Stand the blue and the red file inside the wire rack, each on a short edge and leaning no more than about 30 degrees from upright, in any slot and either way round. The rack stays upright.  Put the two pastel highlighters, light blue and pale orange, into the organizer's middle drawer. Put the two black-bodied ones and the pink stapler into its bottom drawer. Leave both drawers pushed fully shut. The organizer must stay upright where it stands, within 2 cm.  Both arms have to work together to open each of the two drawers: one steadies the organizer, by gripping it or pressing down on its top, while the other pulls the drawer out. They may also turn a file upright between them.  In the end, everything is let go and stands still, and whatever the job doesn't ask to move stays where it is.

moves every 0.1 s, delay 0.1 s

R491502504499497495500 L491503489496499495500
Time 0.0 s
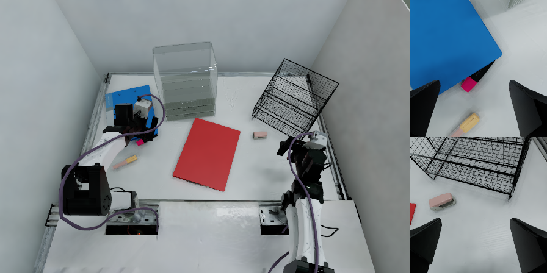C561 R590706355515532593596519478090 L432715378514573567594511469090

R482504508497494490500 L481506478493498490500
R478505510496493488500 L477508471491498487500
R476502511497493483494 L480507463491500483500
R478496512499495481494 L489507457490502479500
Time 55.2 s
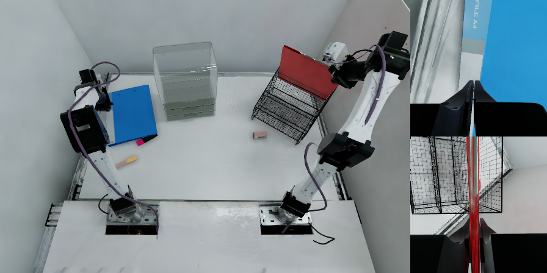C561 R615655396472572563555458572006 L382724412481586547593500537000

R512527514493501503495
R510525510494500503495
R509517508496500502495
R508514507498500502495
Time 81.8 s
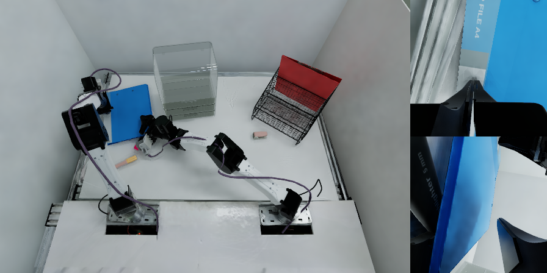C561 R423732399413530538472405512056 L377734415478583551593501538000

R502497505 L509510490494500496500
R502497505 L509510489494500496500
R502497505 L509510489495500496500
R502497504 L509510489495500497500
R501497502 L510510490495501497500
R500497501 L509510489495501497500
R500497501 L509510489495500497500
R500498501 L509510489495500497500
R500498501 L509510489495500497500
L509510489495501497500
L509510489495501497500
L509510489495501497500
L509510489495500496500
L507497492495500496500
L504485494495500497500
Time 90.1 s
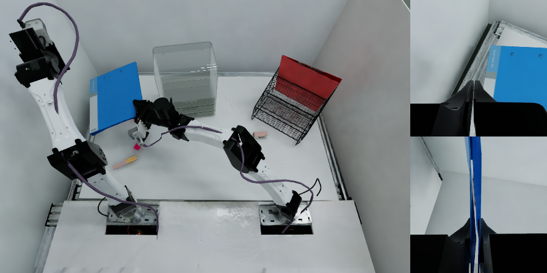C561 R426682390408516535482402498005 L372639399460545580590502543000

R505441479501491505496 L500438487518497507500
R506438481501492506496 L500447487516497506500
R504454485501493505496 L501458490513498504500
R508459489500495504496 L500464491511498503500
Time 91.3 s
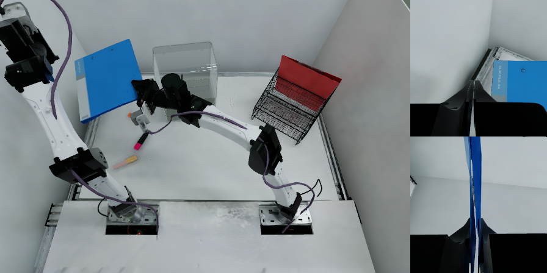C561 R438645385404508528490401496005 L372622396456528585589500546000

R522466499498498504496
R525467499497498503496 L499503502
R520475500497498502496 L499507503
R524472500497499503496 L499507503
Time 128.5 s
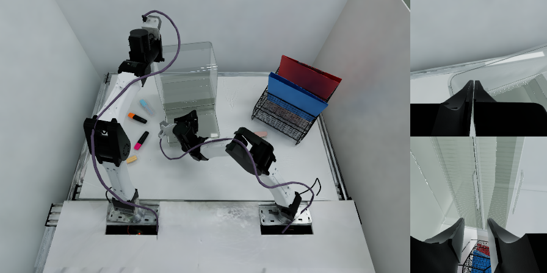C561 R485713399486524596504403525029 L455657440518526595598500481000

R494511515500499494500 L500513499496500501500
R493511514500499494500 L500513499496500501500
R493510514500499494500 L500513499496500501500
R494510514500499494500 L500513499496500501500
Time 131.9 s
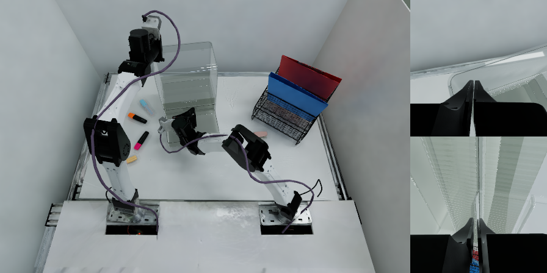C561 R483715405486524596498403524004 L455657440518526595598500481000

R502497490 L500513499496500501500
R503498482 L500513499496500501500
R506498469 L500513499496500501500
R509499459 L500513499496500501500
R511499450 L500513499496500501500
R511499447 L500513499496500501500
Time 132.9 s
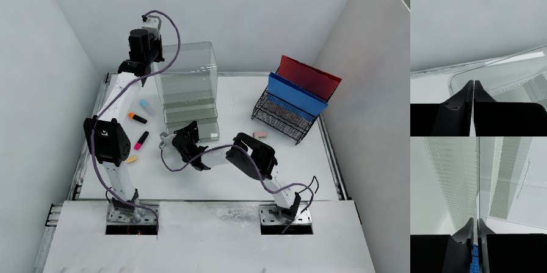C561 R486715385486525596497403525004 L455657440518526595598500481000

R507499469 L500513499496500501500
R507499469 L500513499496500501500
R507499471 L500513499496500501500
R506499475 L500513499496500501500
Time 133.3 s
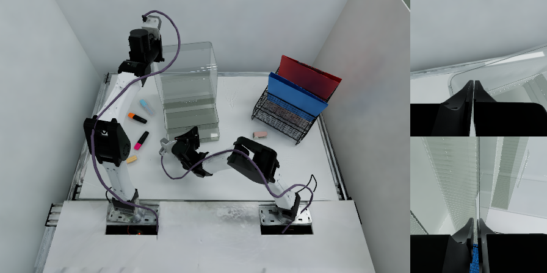C561 R487715378487524596497403524004 L455657440518526595598500481000

R505499478 L500513499496500501500
R505499479 L500513499496500501500
R505499479 L500513499496500501500
R505499479 L500513499496500501500
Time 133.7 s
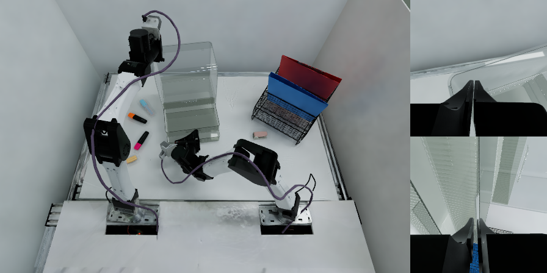C561 R488715375487524596497403524004 L455657440518526595598500481000

R505499480 L500513499496500501500
R504499483 L500513499496500501500
R504499486 L500513499496500501500
R504499488 L500513499496500501500
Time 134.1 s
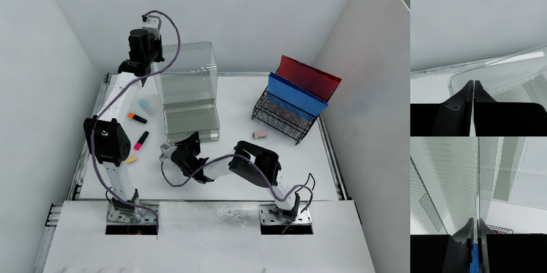C561 R488715373487524596497403524004 L455657440518526595598500481000

R503499489 L500513499496500501500
R503499489 L500513499496500501500
R503499489 L500513499496500501500
R503499490 L500513499496500501500
R502499494 L500513499496500501500
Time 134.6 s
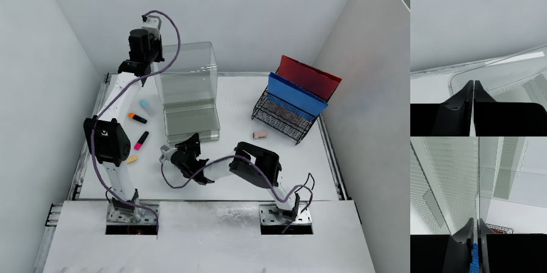C561 R489715370487524596497403524004 L455657440518526595598500481000

R502499499 L500513499496500501500
L500513499496500501500
R501499502 L500513499496500501500
R501499502 L500513499496500501500
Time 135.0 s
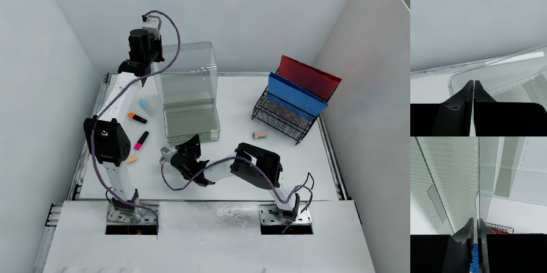C561 R489715369487525596497403525004 L455657440518526595598500481000

R501499502 L500513499496500501500
R501499502 L500513499496500501500
R501499502 L500513499496500501500
R501499502 L500513499496500501500
L500513499496500501500
R500499501499500500527 L500505499496500501500
R500499500500500500527 L500497499496500501500
R500500496500499500523 L500490499496500501500
R501504492 L500483500497500500500
R505506486498499497500 L500478500
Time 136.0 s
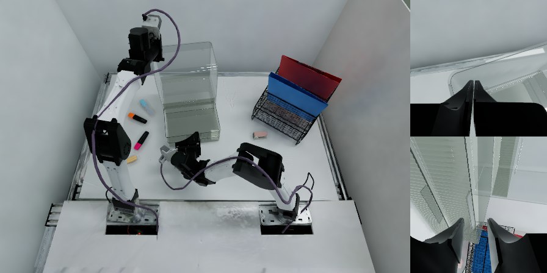C561 R489713369486525596500403525029 L455657439518531593598500481000

R507504482498499497500 L500472500
R513500482494498496500 L500469501503500499500
R520499485490497494500 L500465502505500499500
R530501496483497491506 L500463503508500498500
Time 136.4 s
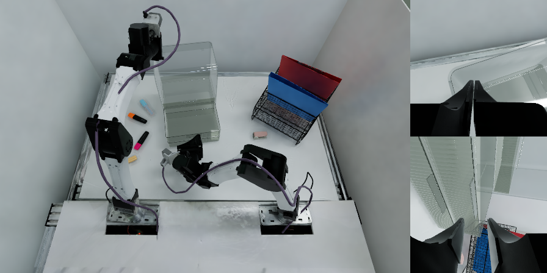C561 R492711365485528595500404528029 L455657438518538591598500481000

R535504503478496489506 L500462503509500498500
R538511509474496488509 L497460504510499497500
R541518512471497486505 L494459504510498497500
R540522509468496485507 L482459503509495494514
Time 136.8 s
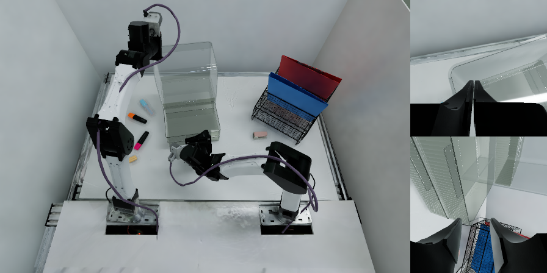C561 R502707368484544588499411545039 L455657437517542589598500481000

R538521506467496486500 L471460501507493492508
R533513505470496488507 L458463499505489490514
R530507502472496491505 L451467496503487489505
R526506500475495491500 L453472495502487490507
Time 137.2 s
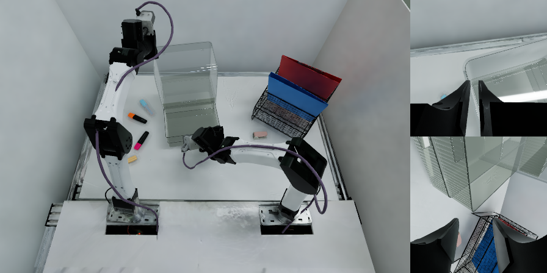C561 R514709372489567573493426567046 L446657436513546588599494488014

R529506500476495491500 L456478493501487490510
R532505501476494490500 L448486490498485493509
R532503501478494490500 L454488491498485493507
R535501502478494490507 L464492494499487494510
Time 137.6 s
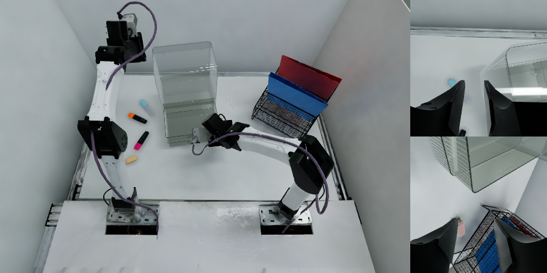C561 R525709375492581558491441581047 L432662431505556582599488502024

R536501502478493490507 L470496497499487494510
R537502502478493490506 L472499501500488495507
R539505503477494489500 L474508505499487495510
R540509503477494489500 L476516508498486495509
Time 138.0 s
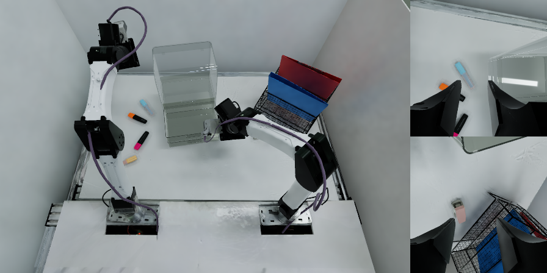C561 R537707378497589545490455589054 L425669427499566575598485514036

R538514503476494489500 L480518509498486495507
R541521502474495488500 L484520511499486494510
R542523501473496488500 L486521512499485493510
R539522500475496489500 L488517513501485494507
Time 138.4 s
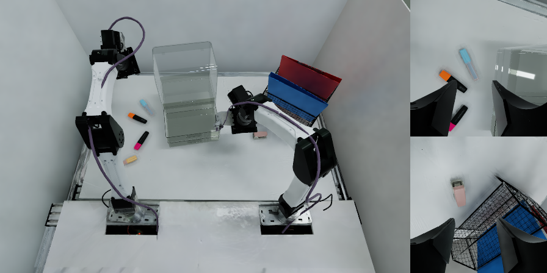C561 R550707381504595530490470595054 L421683426495576565595483526051

R534524498477497491500 L491518513500485494500
R528526496479497492500 L494520512500484494500
R522527495480496493500 L496518512500485494500
R516529496483496495500 L499520510500484494500
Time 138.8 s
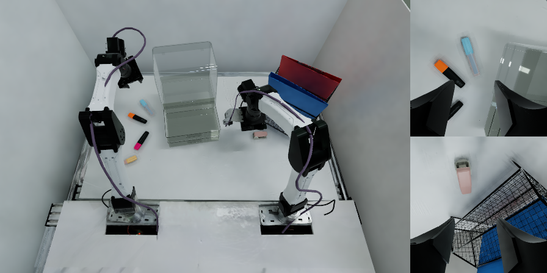C561 R560711383510598517492484598054 L421695424493584554590482540051

R512530496486496496500 L503521509499485495500
R508529496488496497500 L505520508499485495500
R506529496489496497500 L505521510500486496500
R505530494489496497500 L507521511501488497500
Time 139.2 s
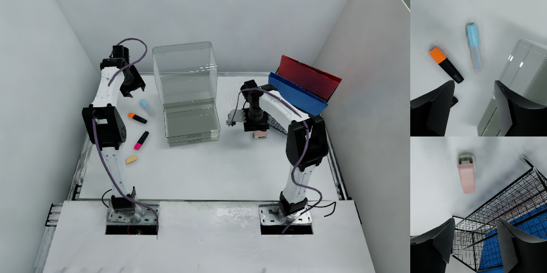C561 R563715383512599512493489599054 L421707421491590542583484553051

R504530494490496497500 L508518512502490498500
R504528493490496498500 L506508516505492499500
R503525493490496498500 L503503520508494500500
R503523494491496498500 L501499522510495501500
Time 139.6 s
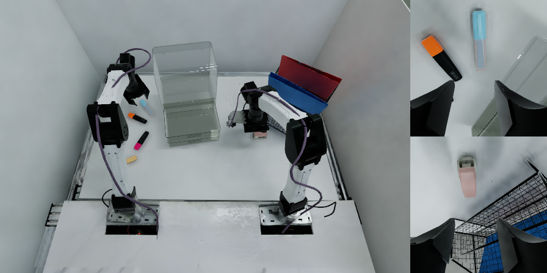C561 R564718384513599511493490599054 L423717418490594533579487559051

R503522493490496498500 L500499524511496501500
R503522493490496498500 L500497526512497501500
R503522492490496498500 L500495528513498501500
R503522492490496498500 L500494528513498502500
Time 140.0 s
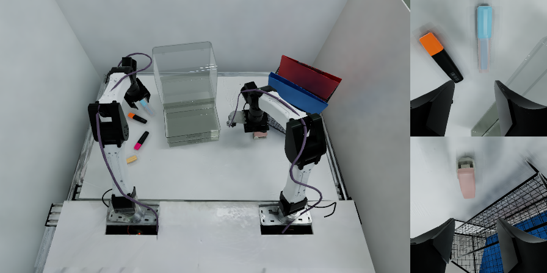C561 R564719384513599511493490599054 L423722417490595531578488561051

R502521492491496498500 L500493529513498502500
R502521492490496498500 L500493529513498502500
R503521491490496498500 L501493529513498501500
R503520492490496498500 L500490528512498501500
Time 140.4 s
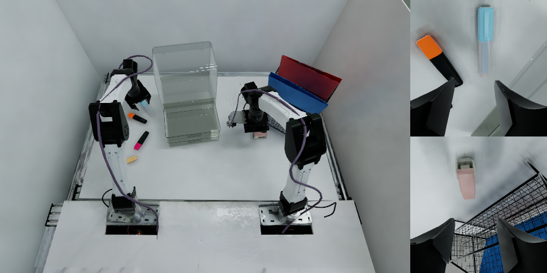C561 R564719384512599510492491599054 L423724417490595531578489561051

R502518492491496498500 L500487528513498501500
R502511493494497498500 L500484528513498501500
R501504495497498499500 L500482528513498501500
R501499496 L500482528513498501500
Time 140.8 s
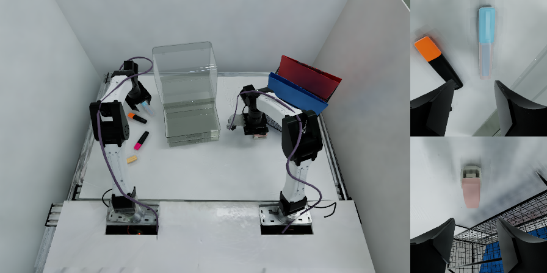C561 R564724383514599504489497599054 L423726417490595531578489561051

R500499497 L501482527513498501500
R500498498 L500482526512498501500
R500498498 L500483523511499501500
L500485518509499501500
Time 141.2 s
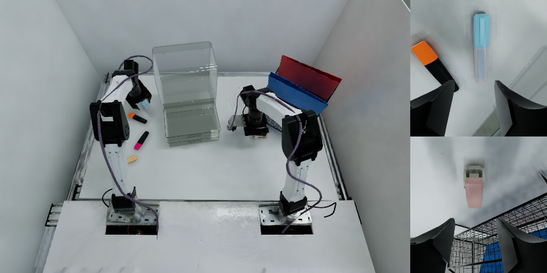C561 R564724382514599503489498599054 L424724421489592536577485562051

L499490511506500501500
L499495504
L500496501
L500497499
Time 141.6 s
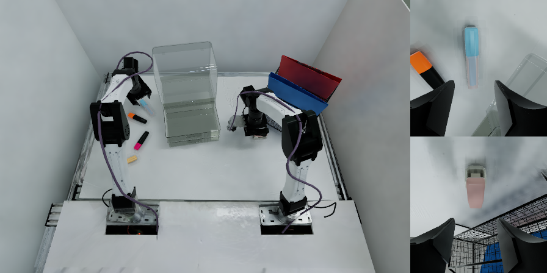C561 R565724382514599503489499599054 L423722424488590541577483561051

L500497498
L500497498
R500498501 L500497498
R500498501 L500497498
L500497498
L500497498
L500497498
L500497498
L500498498
L500498498
hold
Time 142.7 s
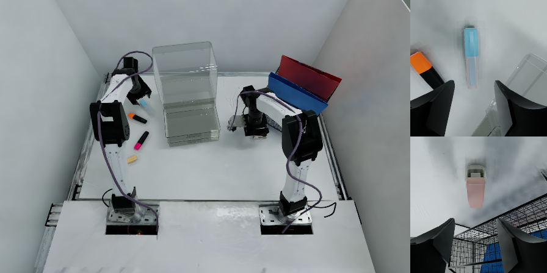C561 R565724382514599503489498599054 L423721424488590542577482561051

L500501498
L500503498
L500503498
L500504498
R501512500 L502515498498499500500
R502523500500501500500 L504526498
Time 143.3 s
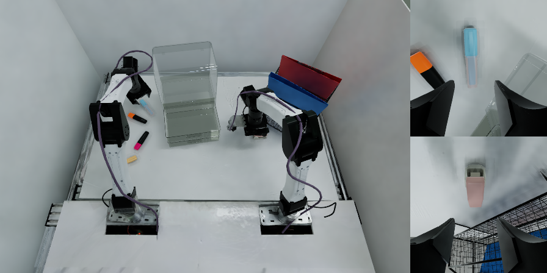C561 R565724382514599503489498599054 L423721424488590542577482561051

R503531501 L504533499498498500500
R501531504 L504533504
R501526507 L502525509502497500500
R501526507 L500525511502497500500
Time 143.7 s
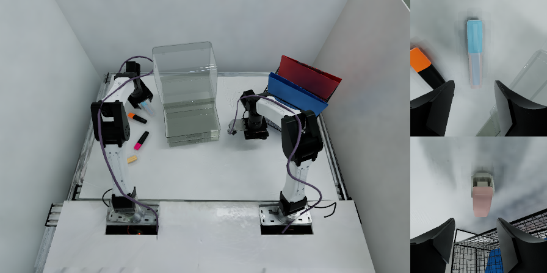C561 R565730380514599503489498599054 L425727422488591539578484561051

R501527505 L499527509501497500500
R501526503 L499529508
R501525502 L499532505
R501524502 L499533505498497499500
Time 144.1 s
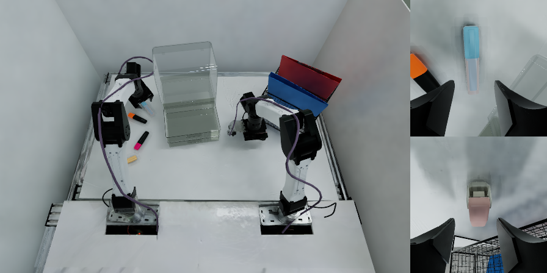C561 R565734381514599504489497599054 L425729424488590542578483561051

R501523502 L499533504498497499500
R502521501 L499529504498498499500
R502521501 L499529504
R502521501 L499529504
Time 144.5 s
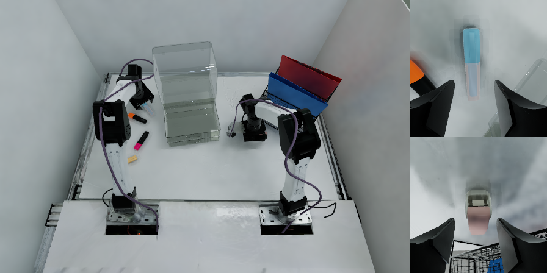C561 R565736381513599505489497599054 L425731424488590541577483561051

R502519501 L499527503
R502517500 L499526502
R502515500 L499524501
R502514500 L499523502
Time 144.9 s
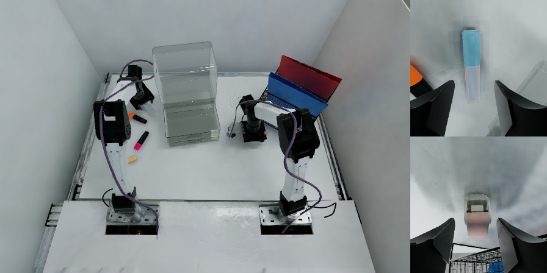C561 R565738382513599505489496599054 L425733425488590542577483561051

R502514500 L499523501
R503514499497501499500 L499520500498498499500
R502512499 L499513500
R501507500 L499503501
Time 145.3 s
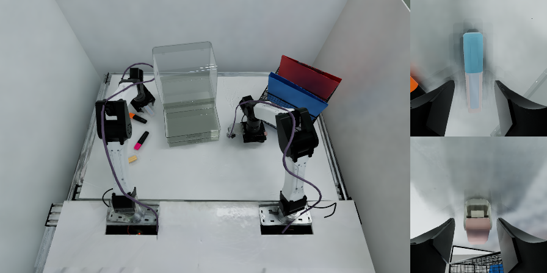C561 R566741381514599502490499599054 L425738424488591539577484562051

L499500502
L499500502
L499500502
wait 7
R500500502500500500461 L500500502501499500460
R499500502500499500461 L500500502501499500460
